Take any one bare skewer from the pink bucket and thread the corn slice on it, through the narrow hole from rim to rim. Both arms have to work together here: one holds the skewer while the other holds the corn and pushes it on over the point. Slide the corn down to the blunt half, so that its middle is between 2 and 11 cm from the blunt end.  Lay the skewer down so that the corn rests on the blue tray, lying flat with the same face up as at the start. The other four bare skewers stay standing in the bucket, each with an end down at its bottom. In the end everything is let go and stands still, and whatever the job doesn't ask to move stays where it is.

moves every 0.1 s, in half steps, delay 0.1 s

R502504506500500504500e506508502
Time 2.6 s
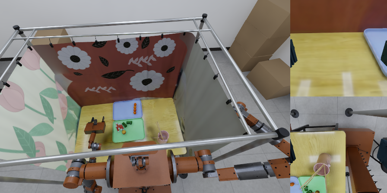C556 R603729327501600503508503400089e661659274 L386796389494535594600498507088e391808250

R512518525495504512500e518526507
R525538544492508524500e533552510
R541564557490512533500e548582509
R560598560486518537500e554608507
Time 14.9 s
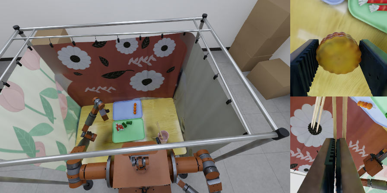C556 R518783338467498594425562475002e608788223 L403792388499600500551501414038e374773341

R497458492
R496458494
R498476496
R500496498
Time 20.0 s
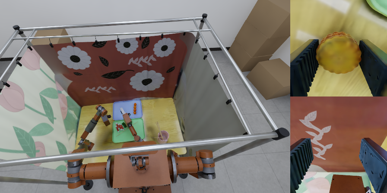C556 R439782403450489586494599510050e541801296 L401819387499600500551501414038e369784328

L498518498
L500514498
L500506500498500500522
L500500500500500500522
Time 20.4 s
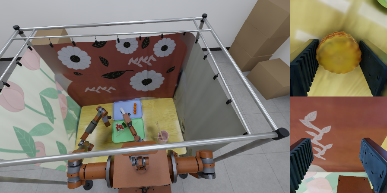C556 R439782403450489586494599510050e541801296 L400823386499600500551500414040e368785326

L500486500500500500518
L500474500500500500505
L504454500
L504440496
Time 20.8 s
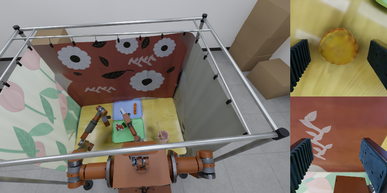C556 R439782403450489586494599510050e541801296 L400819386499600499551500414059e369784327

L534460470500496498491
L564486442500492498491
L577506425500492500486
L581514421500494500489
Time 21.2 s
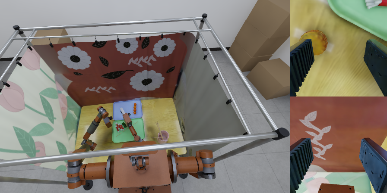C556 R439782403450489586494599510050e541801296 L409812377499600500555500416049e375787328

L581514419500494498485
L581514419500492498488
L566512436500494498490
L551510451500496498493
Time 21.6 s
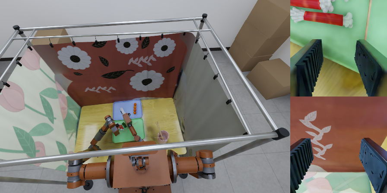C556 R439782403450489586494599510050e541801296 L425815361499600500560500420031e388795320

L526506474
L508502493
hold
hold
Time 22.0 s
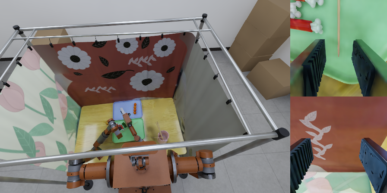C556 R439782403450489586494599510050e541801296 L430816356500600500561500421027e392798317

L500520500500500500491
L500538500500500500491
L498532498498500502494
L498520498
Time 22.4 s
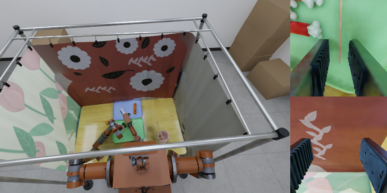C556 R439782403450489586494599510050e541801296 L431820356500600500562500421018e391799315

L498514498
L500512498
L500506500500502500483
L500502500500502500483
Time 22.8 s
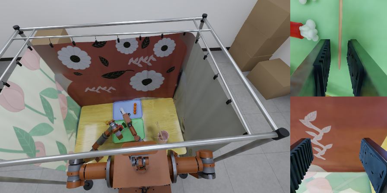C556 R439782403450489586494599510050e541801296 L430823356499600500561500421011e389799314

L500500500500500500493
hold
hold
hold
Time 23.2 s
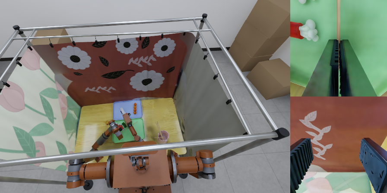C556 R439782403450489586494599510050e541801296 L430823356499600500561500421001e389799314

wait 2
L500480498
L500462498
L504456502
L504456502
L490470531500504500499
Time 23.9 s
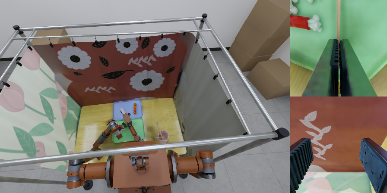C556 R439782403450489586494599510050e541801296 L430816355499600499561500421001e392797317

L478484559500506498499
L468490570502504500499
L465494576502506502499
R498516502496500500493 L463496578500508500499
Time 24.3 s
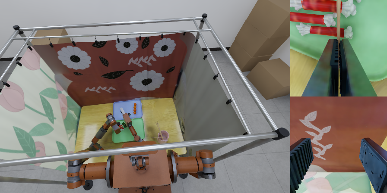C556 R439782403450489586494599510050e541801295 L426813367500600499557500418001e389792325

R498530504492500497493 L463498578500506500499
R498532504492500496490 L465490578500506502499
R500530502492502496492 L467484576500508502499
R500518502 L478458565
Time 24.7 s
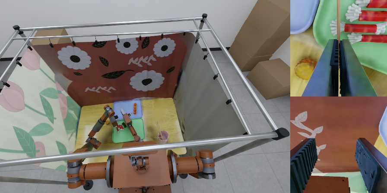C556 R439788404450494586497600505039e539801294 L418812384499600499552499415001e383783334

R498504500 L489436551500502500499
L502424536
L511416523
L525434522
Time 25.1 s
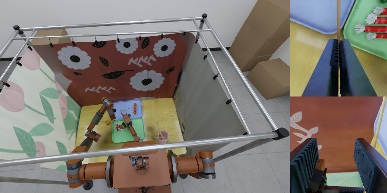C556 R438789404450496587497600503038e539800293 L416798394499600499550499414001e383773344

Re507502508 L535452524
Re507502508 L541472525
L545486525
L527494514
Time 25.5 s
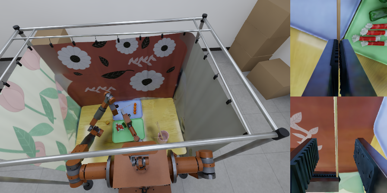C556 R439789404451496587497600503038e539800294 L424790399499600499550500414001e389765350

L506498502
hold
hold
hold
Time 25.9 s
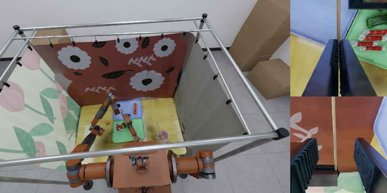C556 R439790404451496587497600503038e539800294 L426789400499600499550499413001e392764351

hold
R496500508498500498491
R493500514498500498491
R491496515498500500488
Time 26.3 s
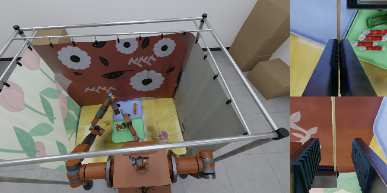C556 R438790405450497587498600503032e538800294 L426789400499600499550499413001e392764351

R489496517496500500490
R493498510498500500475
R498498502500500500478
R500500500500500500489
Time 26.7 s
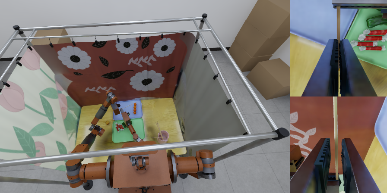C556 R436789407450498587499600501007e535798295 L426789400499600499550499413001e392764351

hold
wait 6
L500500500500500500525
L500500500500500500525
L500500500500500500517
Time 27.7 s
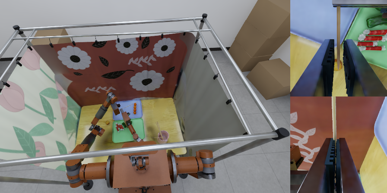C556 R437789407450498587499600501001e535798295 L426789400499600499550500413015e392764351

hold
hold
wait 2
L488500493
L477500487
